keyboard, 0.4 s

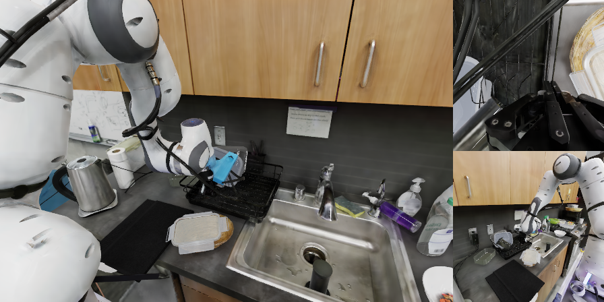R -87 558 703, 9 98 20, -41 22 -88, 5. Camera 808, -3 46 89, 100 6 0

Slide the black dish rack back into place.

> a2 f7 s5 i1 l1 x5
